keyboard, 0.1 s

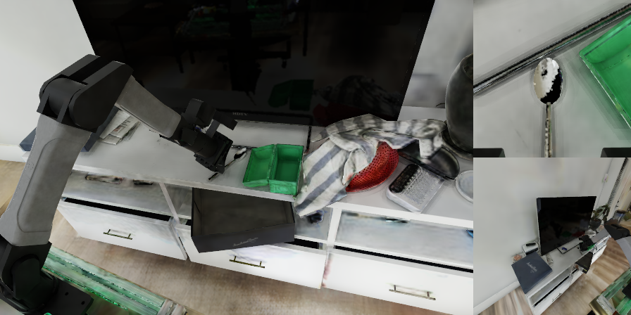R -127 679 631, 40 82 40, 71 -1 -70, 23. Camera 700, -8 71 70, 99 11 0

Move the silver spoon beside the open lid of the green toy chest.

> r5 x1
